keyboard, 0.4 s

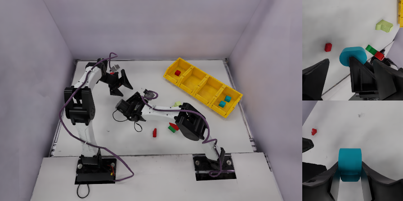R -88 835 508, 10 43 90, 70 61 -37, 31. L -137 807 551, 67 73 14, 72 -68 13, 82. Camera 931, 1 86 51, 100 -1 0

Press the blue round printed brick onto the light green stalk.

R> d42 r22 s26 k9 e3 j3 x31 L> d27 f9 s9 i10 e4 l1 x1
